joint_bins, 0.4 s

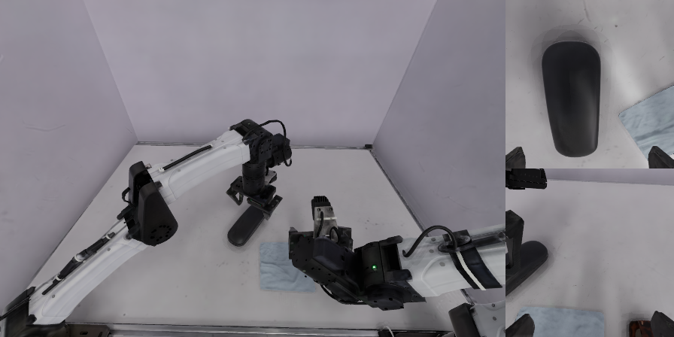R joints 74 87 38 -8 56 50, 220 -143 126, 88 8 -47, 9 -100 1, 90. L joints -52 156 162 -95 1 -21, 307 2 98, 1 -2 -100, -53 -85 1, 90. Camera -92 5 594, 76 0 -65, 2 -100 2

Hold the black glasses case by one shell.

128 128 128 128 129 128 255 133 120 81 158 126 133 229
